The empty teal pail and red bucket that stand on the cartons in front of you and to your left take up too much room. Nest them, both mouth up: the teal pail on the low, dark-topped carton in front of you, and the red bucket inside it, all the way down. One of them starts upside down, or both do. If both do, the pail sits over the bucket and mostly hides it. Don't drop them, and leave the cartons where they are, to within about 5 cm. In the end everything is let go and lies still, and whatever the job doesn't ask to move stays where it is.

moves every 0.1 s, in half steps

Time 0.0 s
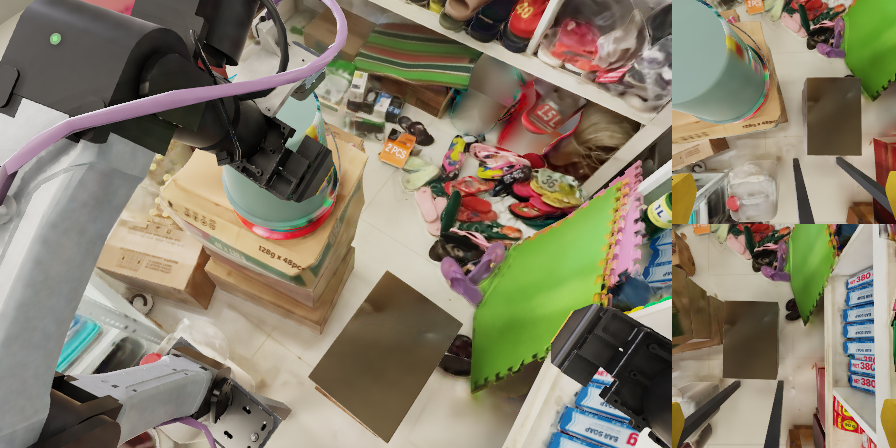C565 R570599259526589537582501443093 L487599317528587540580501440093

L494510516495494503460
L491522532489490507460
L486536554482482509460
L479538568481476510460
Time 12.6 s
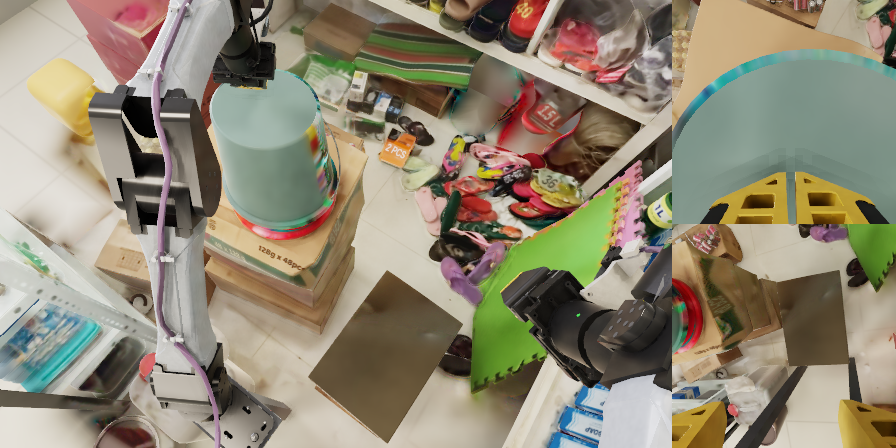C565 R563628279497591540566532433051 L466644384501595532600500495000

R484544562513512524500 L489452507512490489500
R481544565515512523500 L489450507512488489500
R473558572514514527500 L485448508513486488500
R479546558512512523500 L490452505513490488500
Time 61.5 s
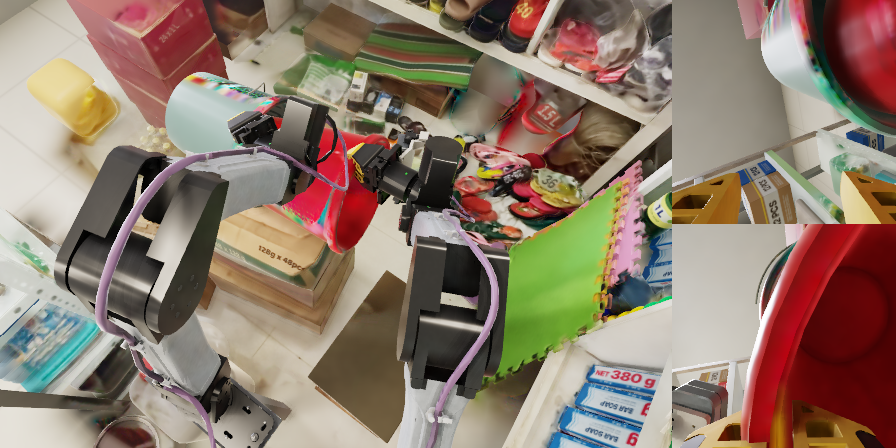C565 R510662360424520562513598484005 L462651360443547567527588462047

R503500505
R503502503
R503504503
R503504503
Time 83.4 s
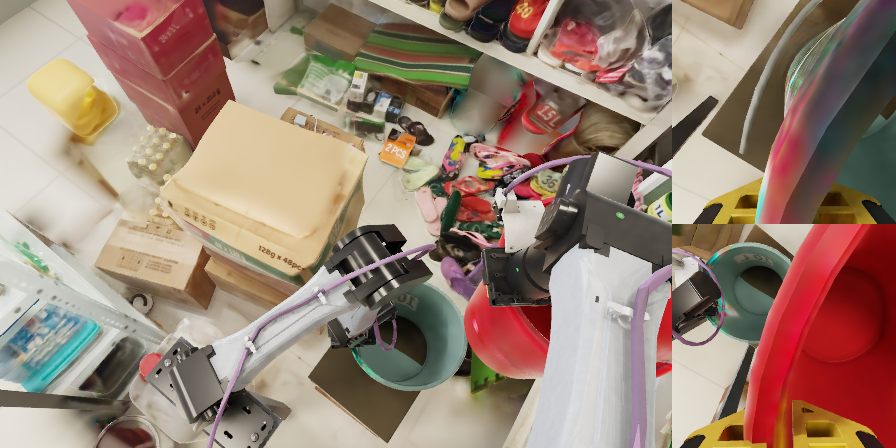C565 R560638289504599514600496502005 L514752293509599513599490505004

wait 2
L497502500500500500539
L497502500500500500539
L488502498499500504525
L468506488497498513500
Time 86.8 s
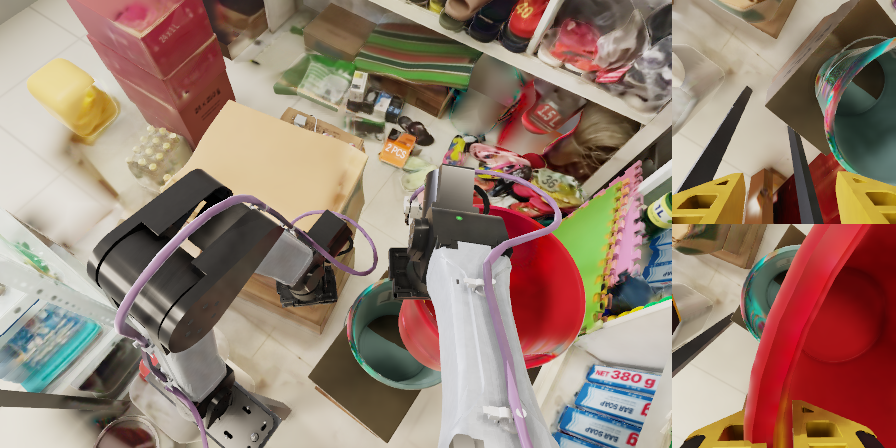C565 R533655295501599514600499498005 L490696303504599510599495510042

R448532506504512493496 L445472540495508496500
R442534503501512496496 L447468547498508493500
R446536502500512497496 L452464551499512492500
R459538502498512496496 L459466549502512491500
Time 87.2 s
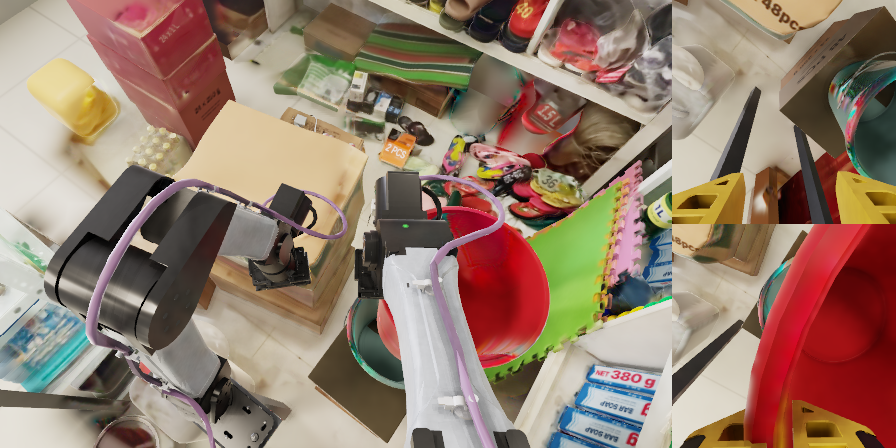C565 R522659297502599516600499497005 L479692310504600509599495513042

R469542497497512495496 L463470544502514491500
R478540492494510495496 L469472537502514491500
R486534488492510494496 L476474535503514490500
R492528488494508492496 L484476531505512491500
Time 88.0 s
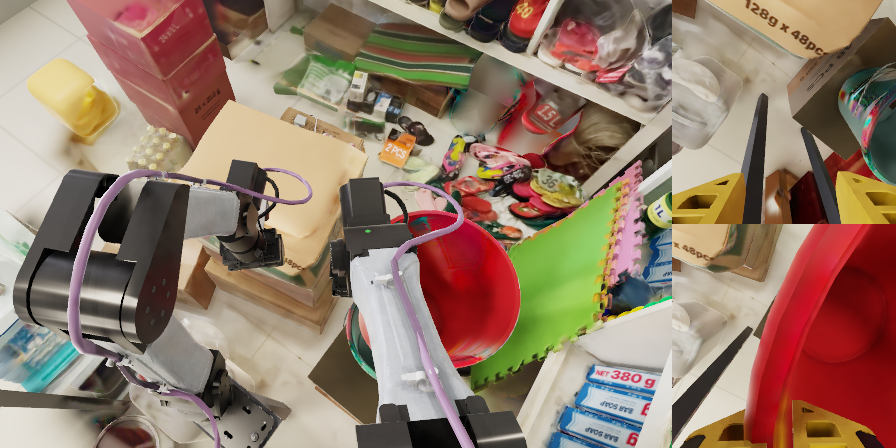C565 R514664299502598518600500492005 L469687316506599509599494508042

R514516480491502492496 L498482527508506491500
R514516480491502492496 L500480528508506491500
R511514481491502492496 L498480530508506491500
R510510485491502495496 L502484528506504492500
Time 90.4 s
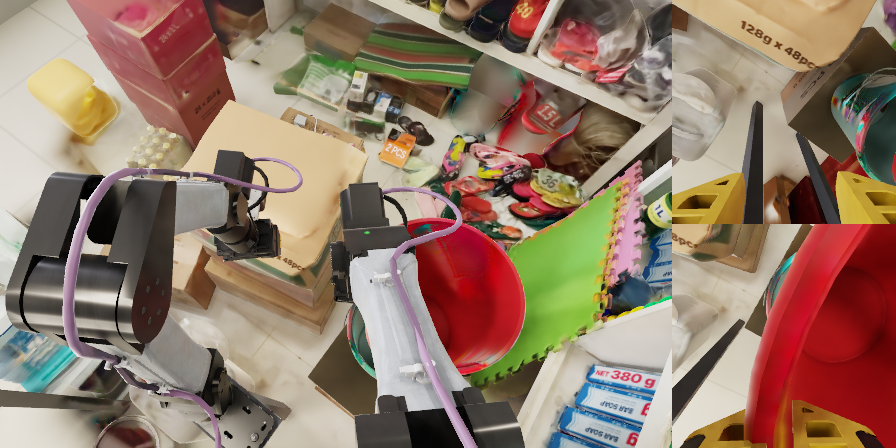C565 R516666297505599513600496492005 L467685320511599512599489505042

R502568523496512502496
R501590530494516500496
R501576530499516502496
R503572531504516501496
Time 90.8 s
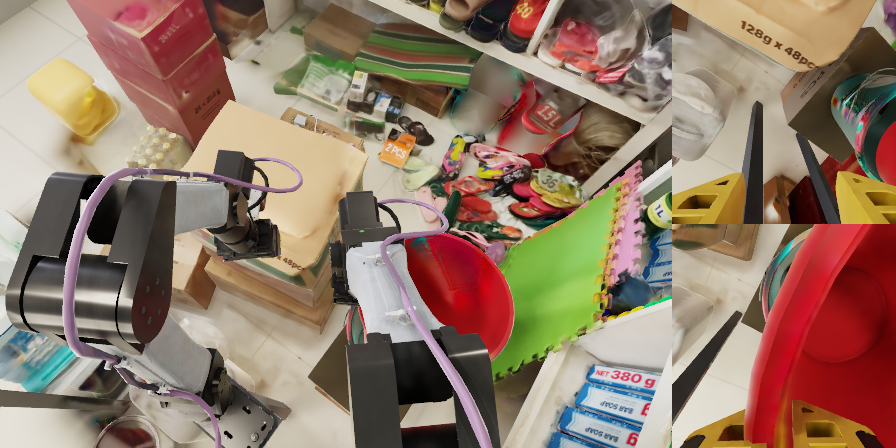C565 R516678297506600507599495489005 L467685320511599512599489505042

R503572531507516501496
R503588534509518502496
R503612537510520501496
R505632538512520502496
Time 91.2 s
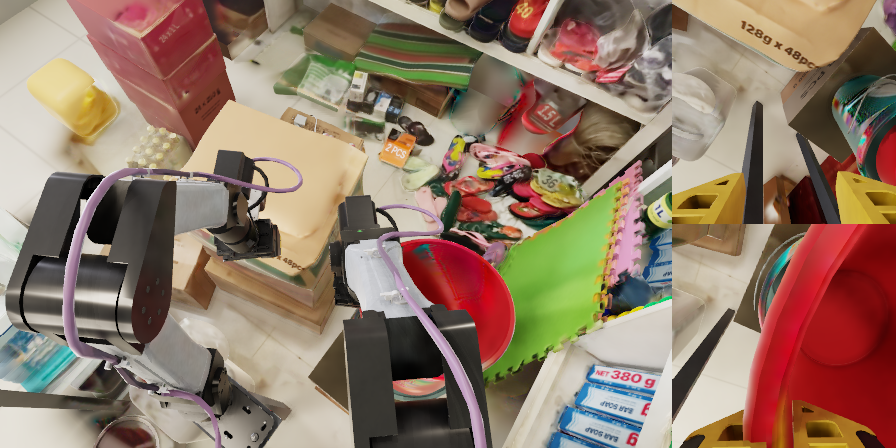C565 R518686297510599503598490484005 L467685320511599512599489505042

R498632543518518507496
R490614539518514510496
R497592513509512508496
R503586487499510504496
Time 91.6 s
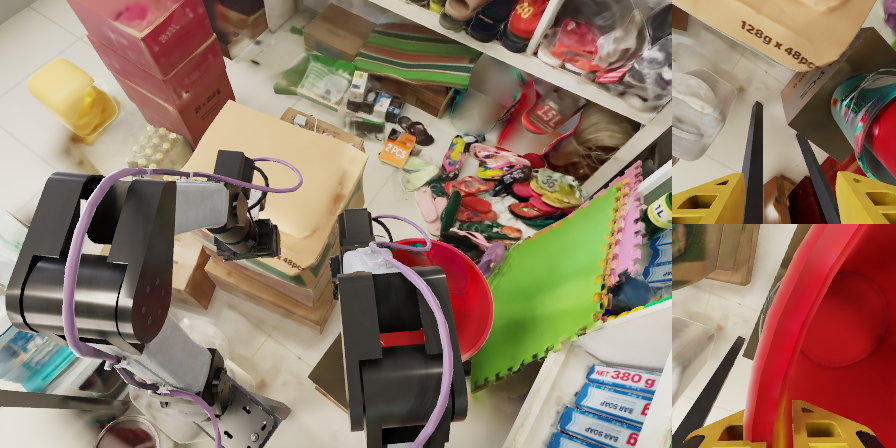C565 R516702305508599513598495480005 L467685320511599512599489505042

R505584475495508503496
R505574478495508503496
R504562485497508503496
R505552491500508503496
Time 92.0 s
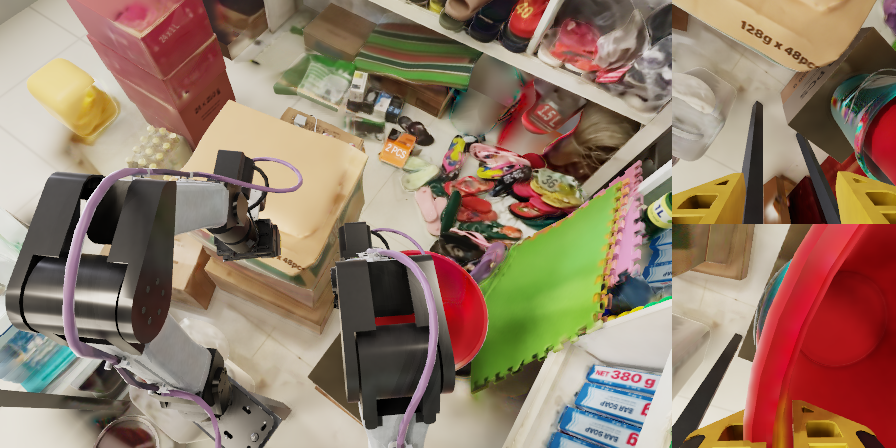C565 R517711304508599511598495480005 L467685320511599512599489505042

R503540490499508504496
R503536490497506503496
R503536487497506503496
R503538487497506503496
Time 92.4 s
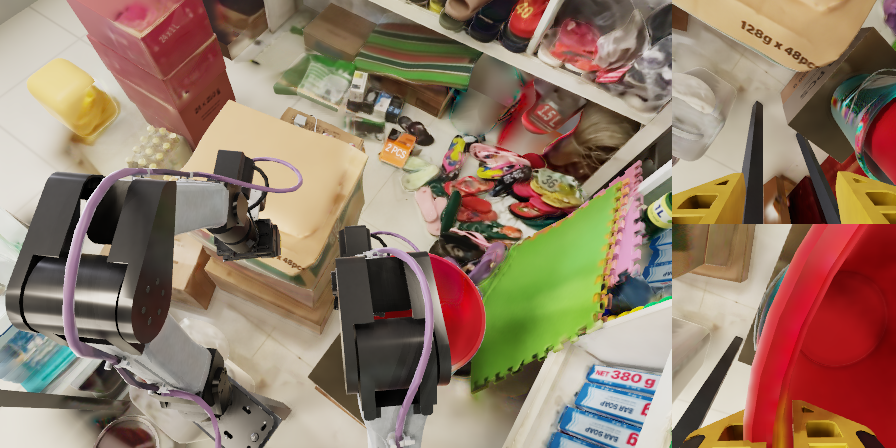C565 R517714304508599512598495479005 L467685320511599512599489505042

R503538487497506503496
R503538487497506503496
R503536487497506503496
R503528490497506503496
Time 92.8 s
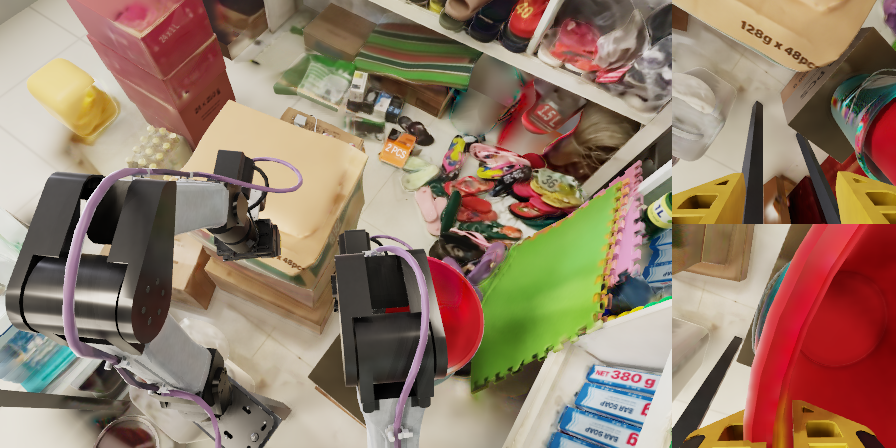C565 R517717303508599512598495479005 L467685320511599512599489505042

R503524490497506503496
R503520490497506503496
R505518488496506502496
R505520488495508503496
R505518488495506503496
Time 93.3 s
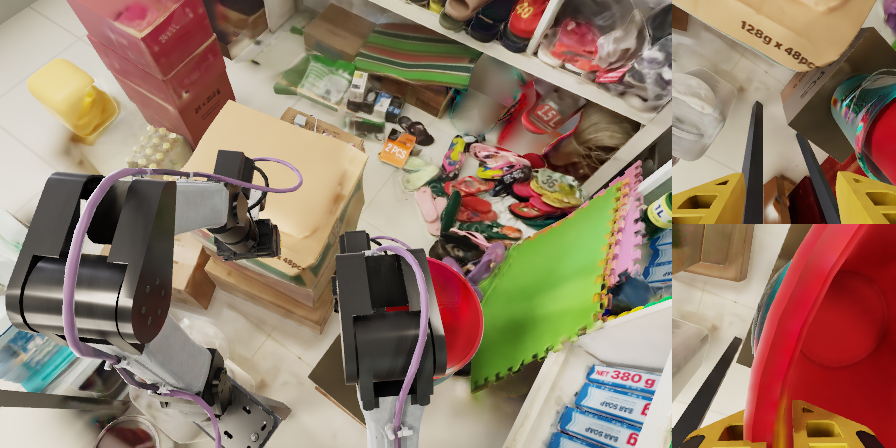C565 R517718303508599512598495479005 L467685320511599512599489505042

R502516491497506503496
R501510490
R499506489
R499506489
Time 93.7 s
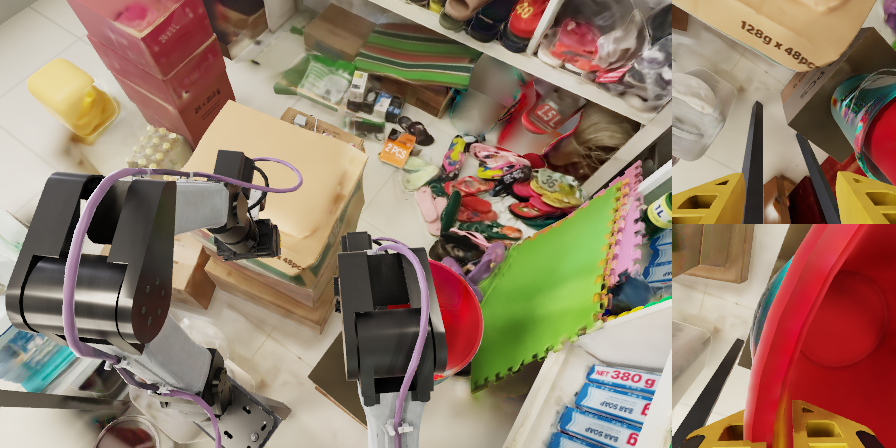C565 R517719304507599512597496477005 L467685320511599512599489505042

R499504489
R499504489
R499504489
R499504489
R499508489
R499514489
R500518487
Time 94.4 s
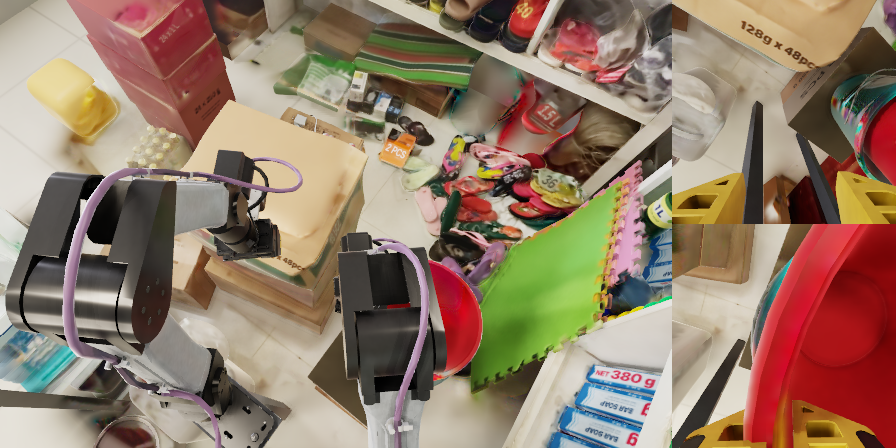C565 R517720304507599512597496476005 L467685320511599512599489505042

R500520487
R499522486
R499522486
R499522486
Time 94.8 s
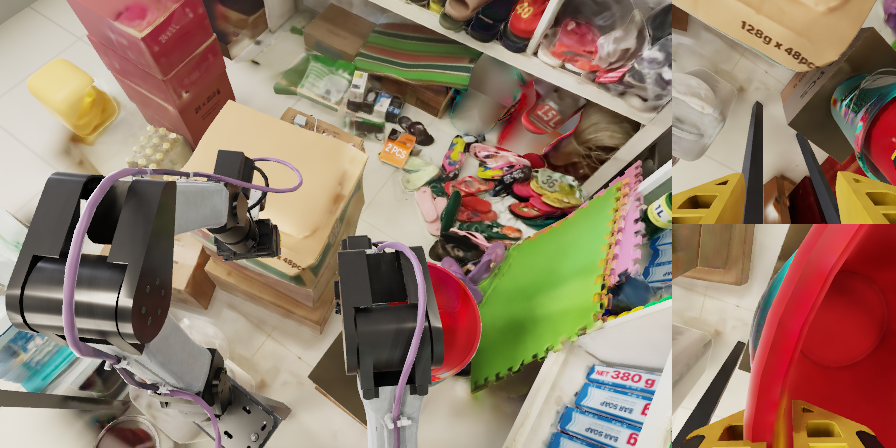C565 R518723304507599513597496475005 L467685320511599512599489505042

R499524486494498500496
R497522485494498500496
R499522486494498500496
R499524486493498499496
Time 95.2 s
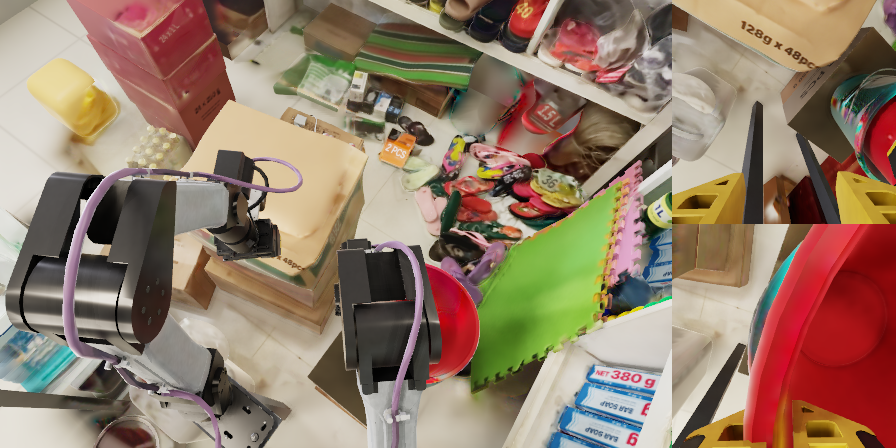C565 R518725303507599514597497475005 L467685320511599512599489505042

R499522486493496499496
R499524486492496501496
R497524485492496501496
R497524485492496501496
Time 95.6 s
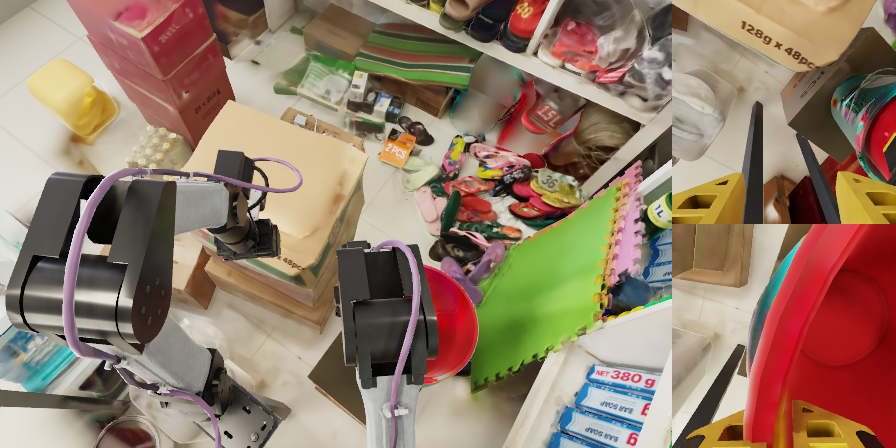C565 R518728304507599514597496474005 L467685320511599512599489505042

R497526485492496501496
R499526483492496501496
R499524483492496501496
R499526483494496500496
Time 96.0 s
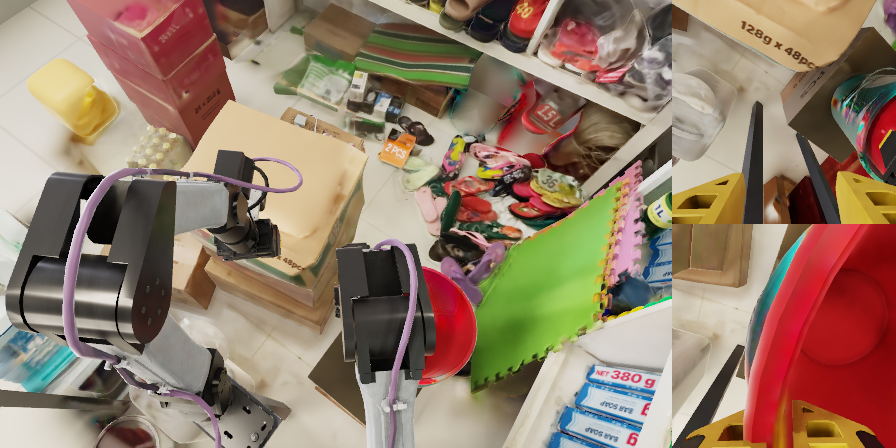C565 R518730303507599513597496474005 L467685320511599512599489505042

R499526483492496501496
R499524486492496501496
R497528485493496502496
R496530483493494502496
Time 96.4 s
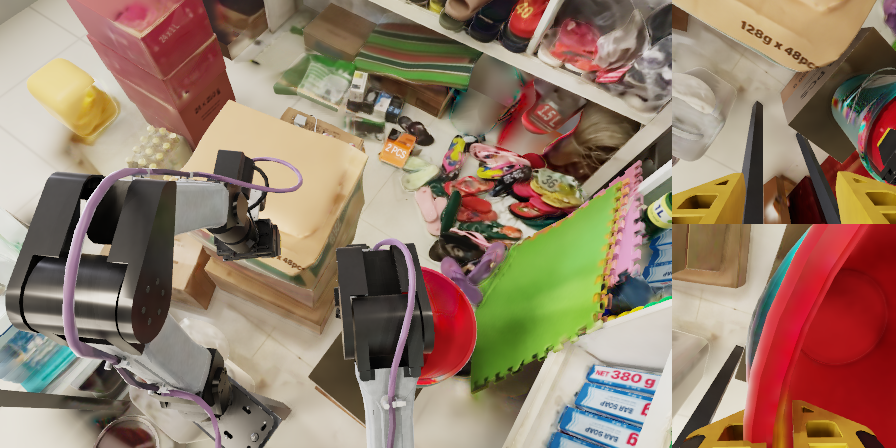C565 R518732304508599513596496474005 L467685320511599512599489505042

R496534483493494502496
R500500500500500500496
hold
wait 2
R494498495500500500540
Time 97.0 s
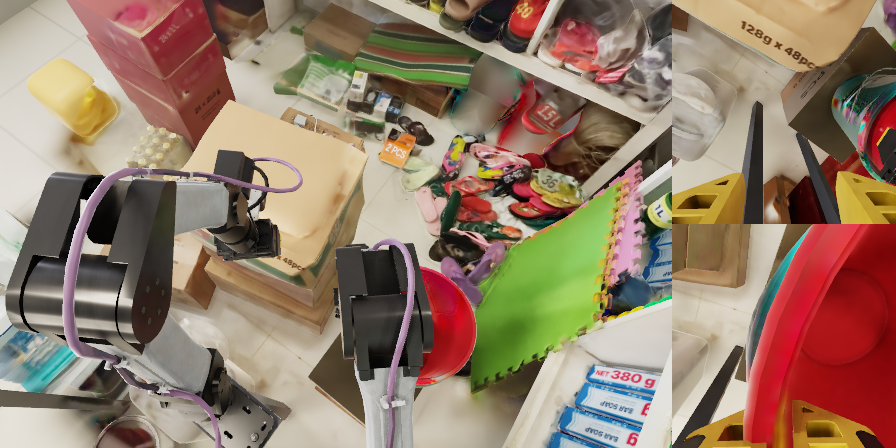C565 R518732303509599513596495474012 L467685320511599512599489505042

R488494492500500500540
R485490493500500503530
R480486496500498506506
R480468502503498505500
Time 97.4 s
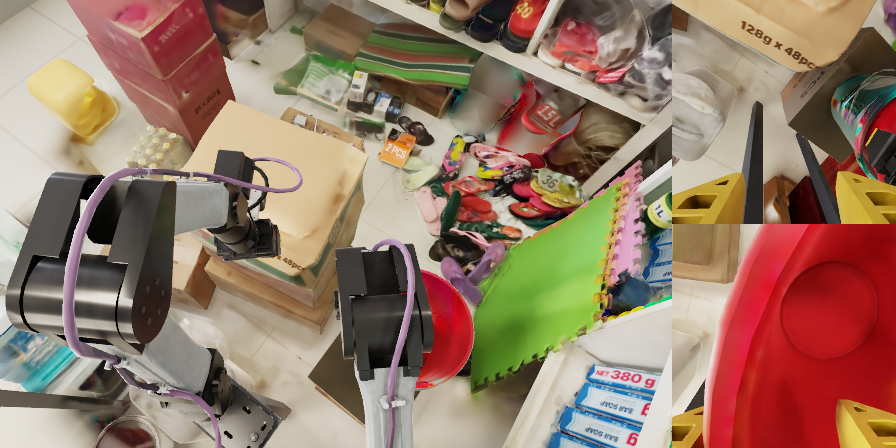C565 R519732301511599510596492473048 L467685320511599512599489505042

R478450505505498507500
R476418506506498508500
R476392513509498508500
R474378512508498506500
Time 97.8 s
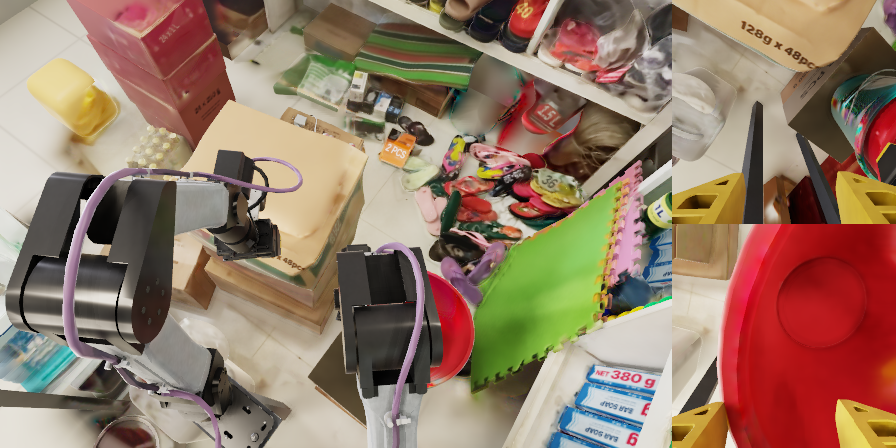C565 R519722299511599511596492472048 L467685320511599512599489505042

R474376506506496508500
R474392496502496507500
R476408485499496507500
R476432485498496506500
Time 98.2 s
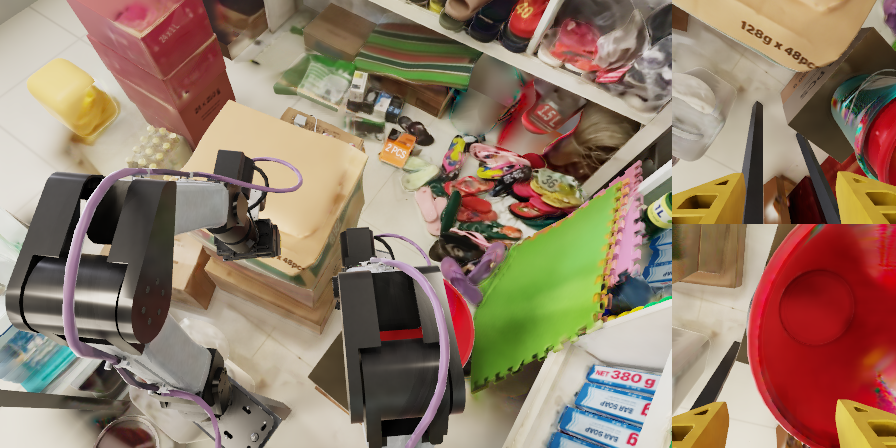C565 R519707301511598514596493472048 L467685320511599512599489505042

R476450485498496506500
R477468491499496507500
R477478496501498508500
R479482500502498507500
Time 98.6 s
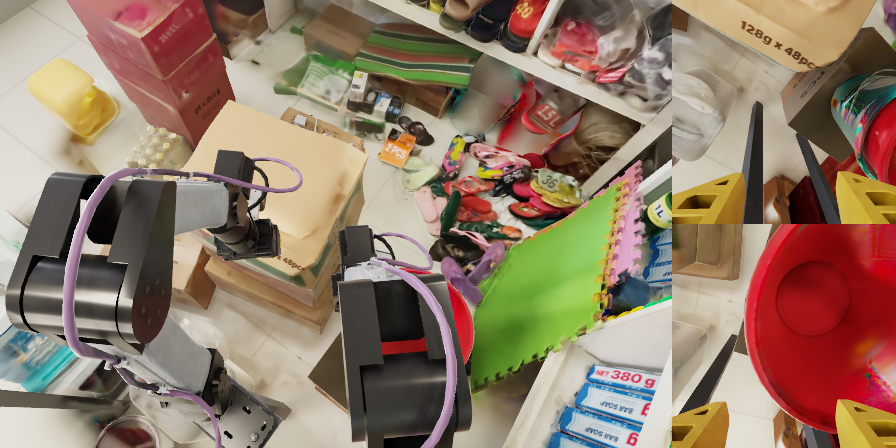C565 R519703298512599511596492473048 L467685320511599512599489505042

R478482505504498508500
R478482507506496508500
R477482509506496508500
R478484510506496508500
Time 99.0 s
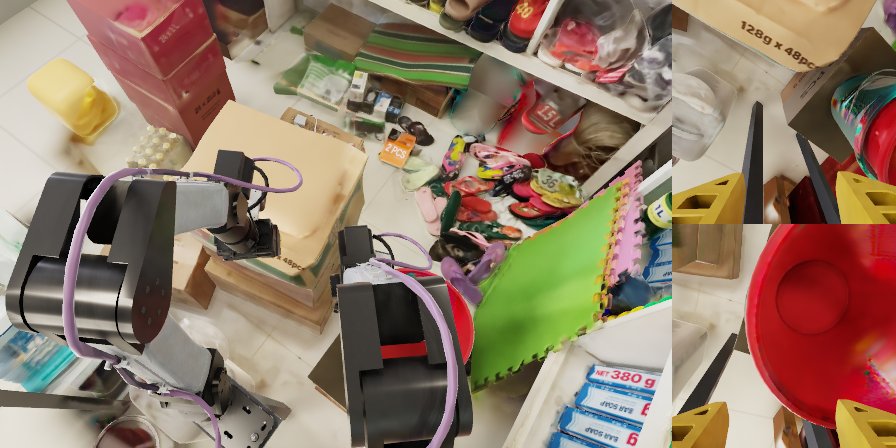C565 R518701298511599511596492473048 L467685320511599512599489505042

R481490510504498508500
R488498505502500507500
R492500504
R495500503
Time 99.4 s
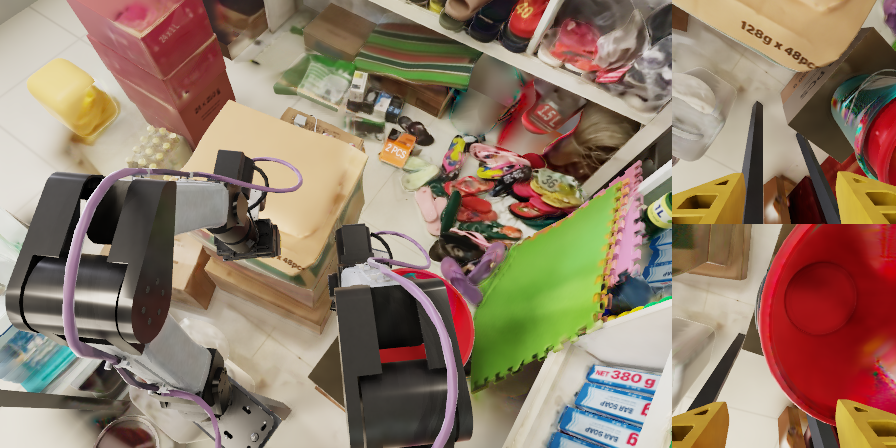C565 R516700299509599512596495473048 L467685320511599512599489505042

R497500503
hold
hold
hold
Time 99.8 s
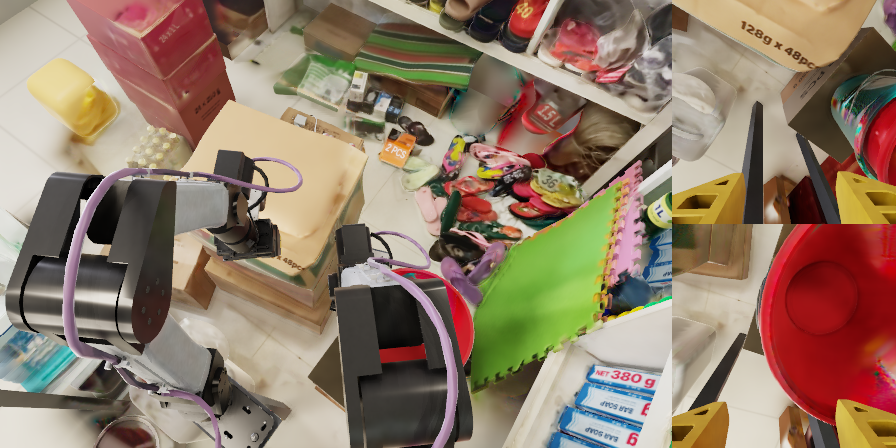C565 R516701298508599512596495473048 L467685320511599512599489505042

hold
hold
hold
hold
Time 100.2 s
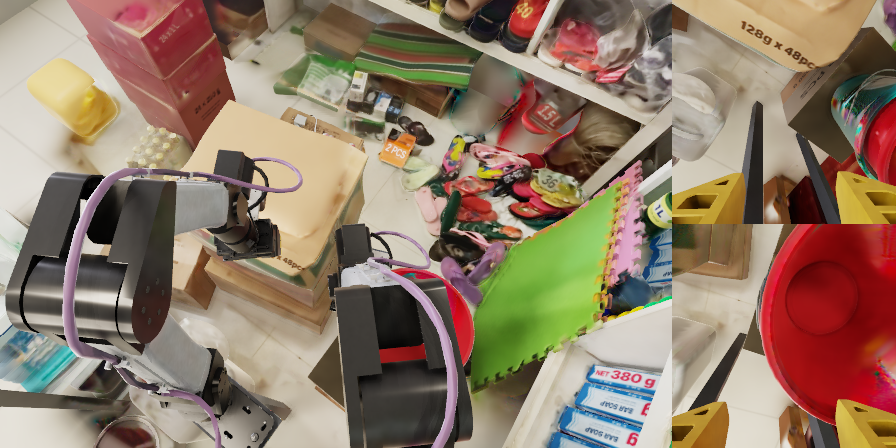C565 R516701298508599512596495473048 L467685320511599512599489505042

hold
hold
hold
hold
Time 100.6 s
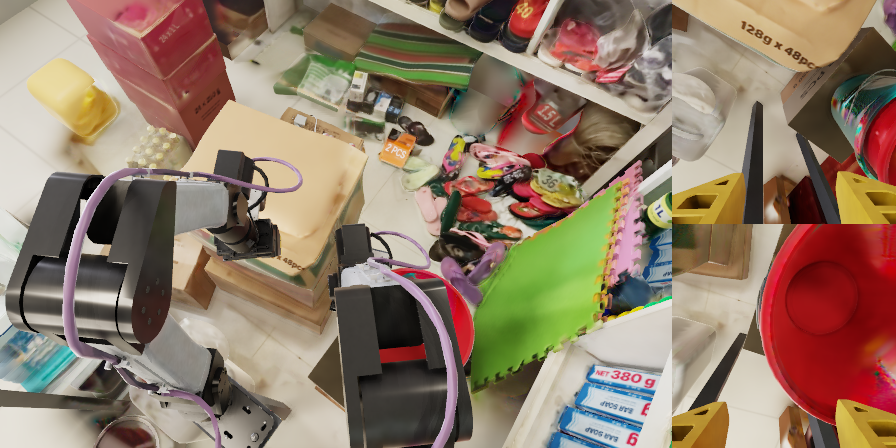C565 R516701298508599512596495473048 L467685320511599512599489505042

hold
hold
hold
hold
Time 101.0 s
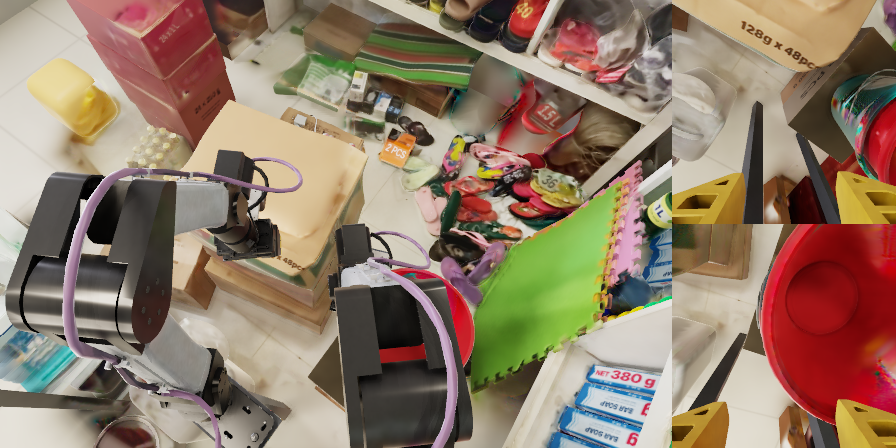C565 R516701298508599512596495473048 L467685320511599512599489505042

done
